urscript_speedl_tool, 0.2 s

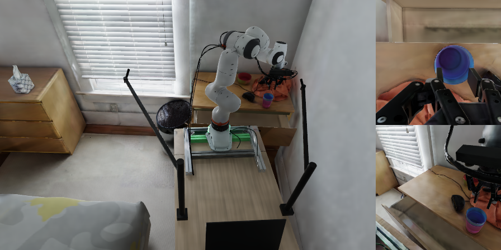R 627 1129 1524, 2 99 -13, -100 3 9, 39. Camera 1310, 0 71 71, 100 0 0

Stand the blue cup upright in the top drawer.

speedl(in_tool([-0.001, 0.001, 0.004, 0.01, -0.01, 0.00]), a=5)
rq_move(143)
